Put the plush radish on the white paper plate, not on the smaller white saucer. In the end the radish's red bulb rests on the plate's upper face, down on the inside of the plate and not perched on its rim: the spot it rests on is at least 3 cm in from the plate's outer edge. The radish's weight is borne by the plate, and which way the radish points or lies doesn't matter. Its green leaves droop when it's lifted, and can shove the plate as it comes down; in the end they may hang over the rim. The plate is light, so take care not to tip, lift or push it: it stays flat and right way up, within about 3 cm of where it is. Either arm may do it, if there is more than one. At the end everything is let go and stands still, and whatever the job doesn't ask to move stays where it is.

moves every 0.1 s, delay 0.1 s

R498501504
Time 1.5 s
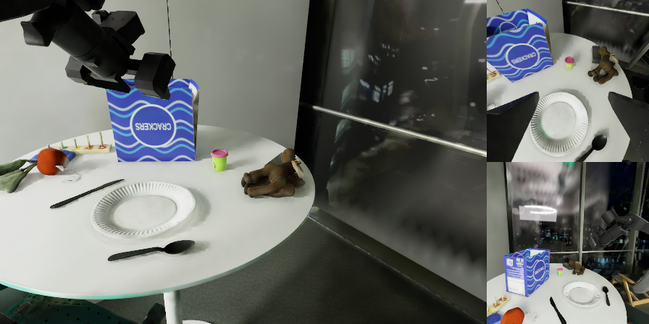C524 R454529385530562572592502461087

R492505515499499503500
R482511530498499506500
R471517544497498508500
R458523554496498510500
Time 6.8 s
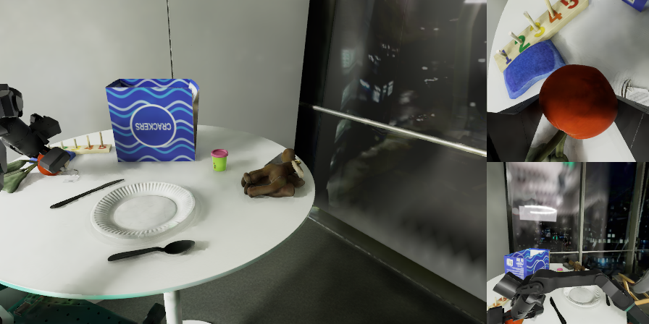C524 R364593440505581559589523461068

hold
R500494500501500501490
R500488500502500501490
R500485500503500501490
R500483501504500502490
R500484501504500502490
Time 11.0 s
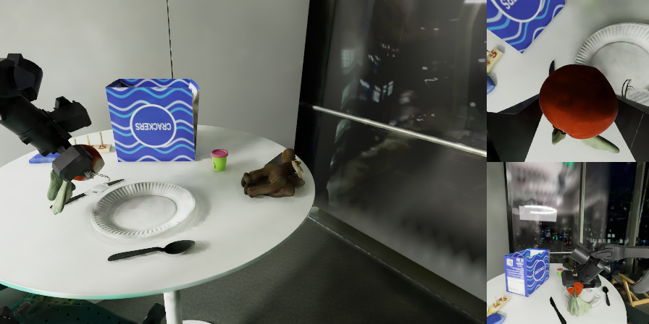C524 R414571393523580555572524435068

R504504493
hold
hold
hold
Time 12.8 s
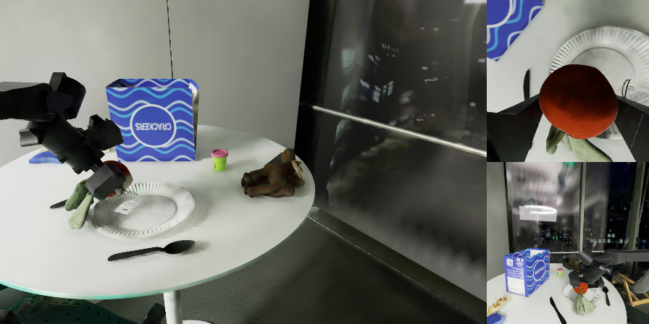C524 R429579392524581554570524433068

R512509502
R512509502
R511509502
R510508502
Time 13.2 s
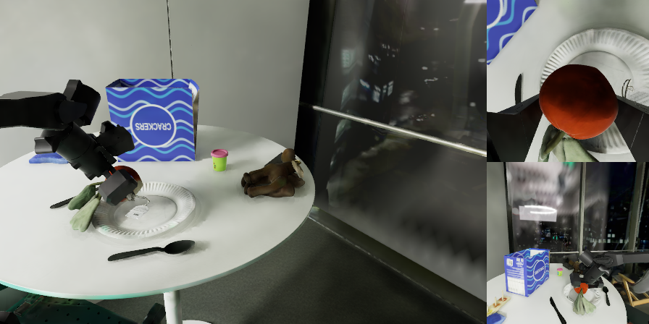C524 R434583392524581554570524433068

R508507501
R505508501
R503508501
R502509500
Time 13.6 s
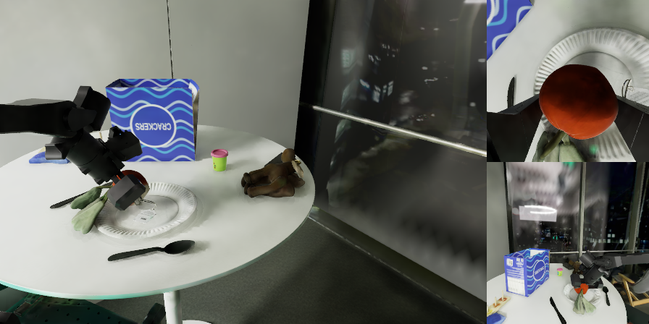C524 R436585393524581554570524433068

R502507500
R502507500
R501507500
R501506500
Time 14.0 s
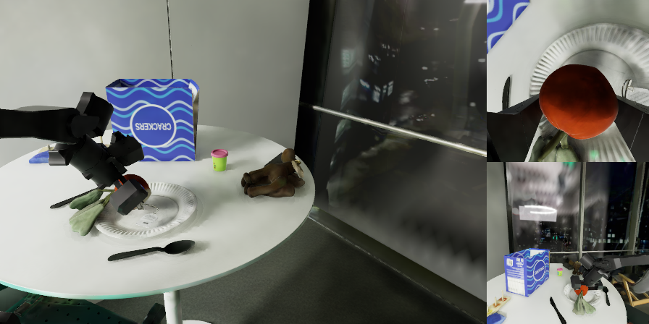C524 R437588393524581554570524433068

R501505500
R502505500
R501505500
R501505500
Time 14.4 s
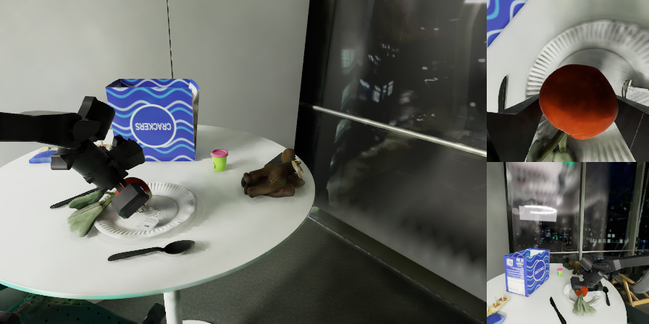C524 R438590393524581554570524433068

R501505499
R501505500
R501505500
R501505500
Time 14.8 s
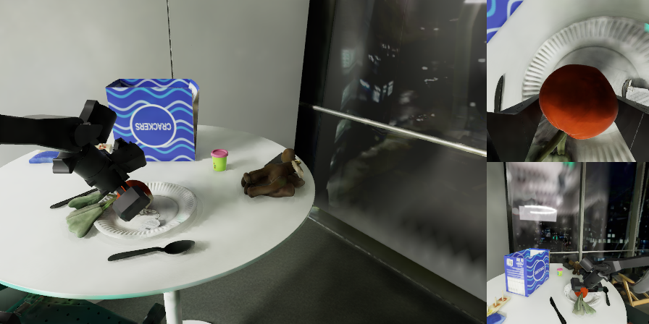C524 R438592393524581554570524433068

R501504500
R501504499
R501504500
R500503500
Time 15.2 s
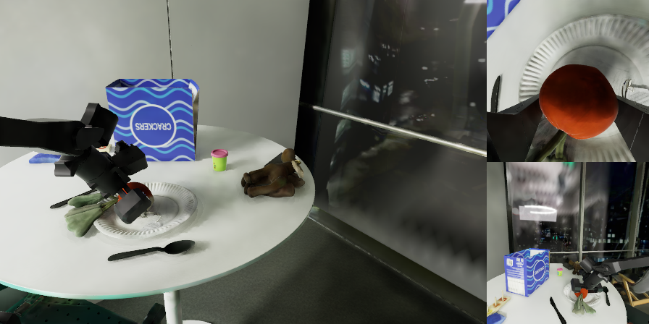C524 R438593393524581554570524433068

R500502500
hold
hold
hold
R500501499500500500519
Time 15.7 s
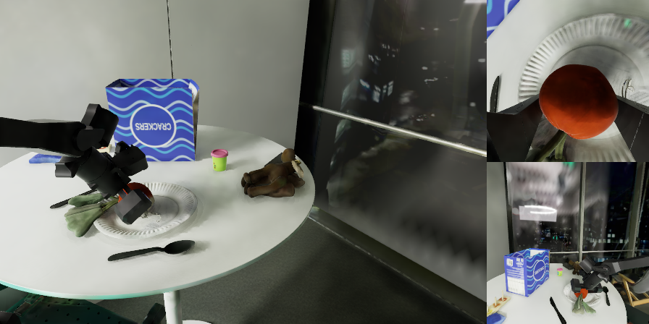C524 R438593393524581554570524433068

R500501499500500500519
R500501499500500500518
hold
hold
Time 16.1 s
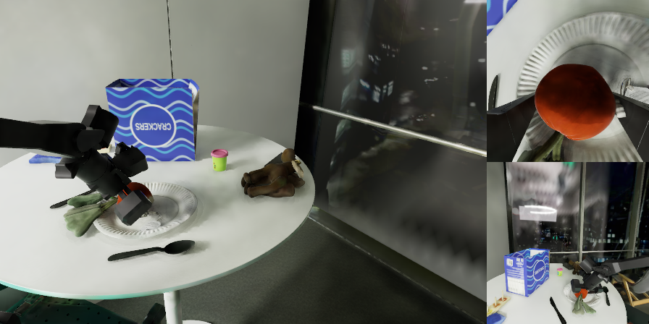C524 R438594393524581554570524433086

hold
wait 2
R499494498
R498489497
R498485496
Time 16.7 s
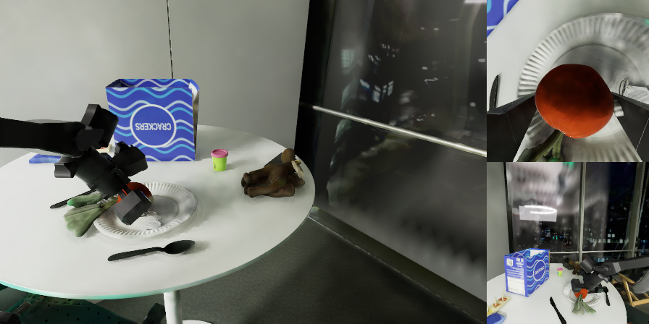C524 R438592393524581554570524433085

R498485496
R498485496
R499486496
R498486496
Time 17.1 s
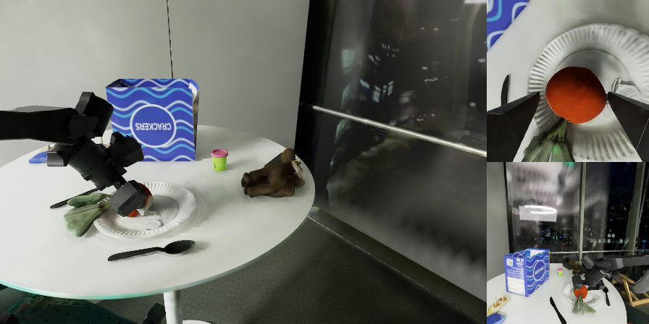C524 R438587391524581554570524433085

R498485496
R499491497
R499491498
R499489497
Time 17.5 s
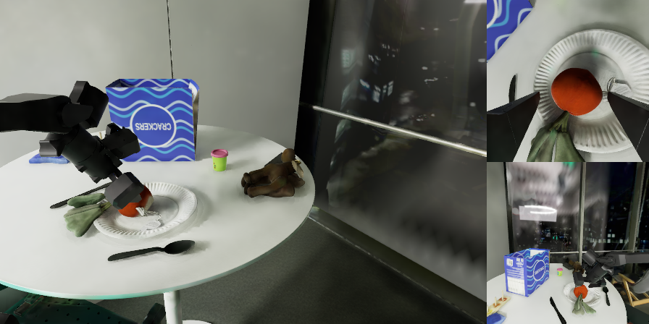C524 R437582390524581554570524433085

R499485496
R498485495
R498485495
R498485496
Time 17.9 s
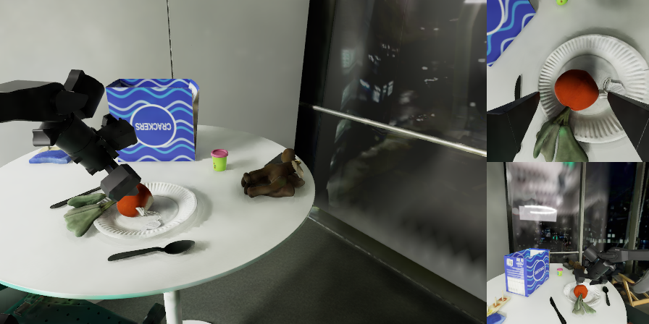C524 R436577388524581554570524433085

R498485496
R499491497
R500496499
hold
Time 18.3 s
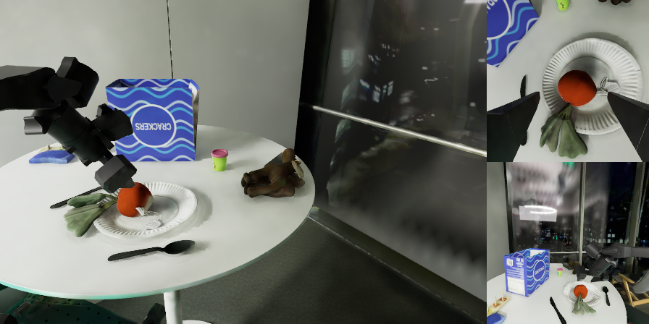C524 R436572387524581554570524433085

hold
hold
hold
hold
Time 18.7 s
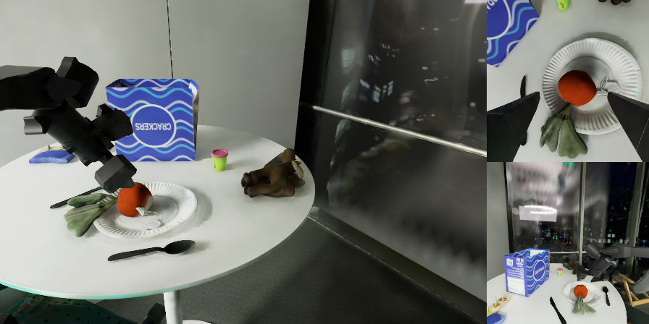C524 R436572387524581554570524433085

hold
hold
hold
hold
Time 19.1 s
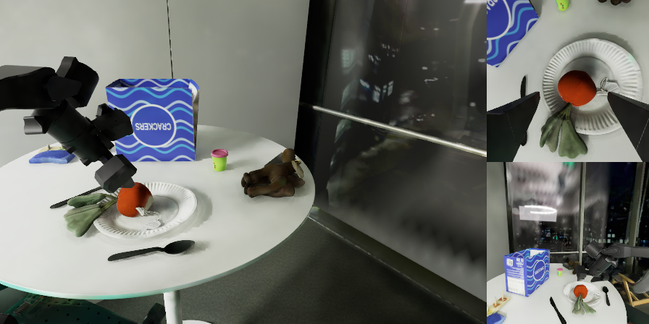C524 R436572387524581554570524433085

hold
hold
hold
hold
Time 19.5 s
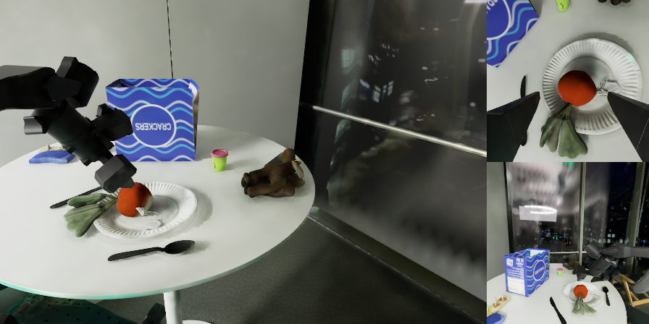C524 R436572387524581554570524433085

done
